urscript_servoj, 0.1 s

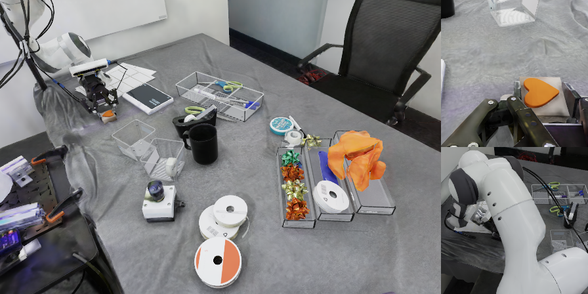R joints 48 58 2 -92 -35 90 -17, 381 226 23, -6 -91 -42, -100 7 0, 50. Camera 266 -727 611, 39 62 -68, 82 -58 -6
servoj([0.8324, 1.0131, 0.0371, -1.6132, -0.6062, 1.5680, -0.2936])
rq_move(111)

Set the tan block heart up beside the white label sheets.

servoj([0.8273, 0.9031, 0.0449, -1.6344, -0.6030, 1.4599, -0.3275])
rq_move(228)
